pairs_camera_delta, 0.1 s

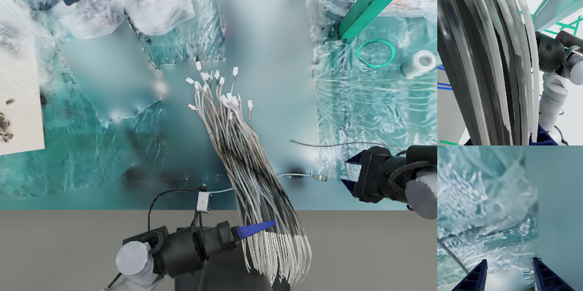R 314 64 804, -15 -1 99, -24 97 -3, 42. L 107 163 687, 93 -36 3, -9 -32 -94, 27. Camera 851, -2 -4 -100

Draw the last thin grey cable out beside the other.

R: position x=-15 y=+5 z=+1 rotation rx=-0.1 ry=+0.2 rz=-0.6 grip=+1 | L: position x=+0 y=+0 z=+0 rotation rx=+0.0 ry=+0.0 rz=+0.0 grip=-27
